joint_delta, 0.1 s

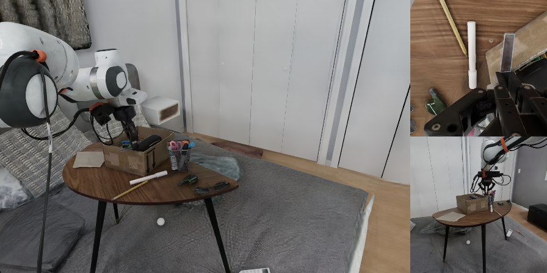R joints 11 18 5 -97 -9 119 57, 652 164 139, 14 -7 -99, 59 81 2, 12. Camera -92 -462 584, 83 38 -40, 41 -91 -1

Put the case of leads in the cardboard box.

R539581496637444459525488
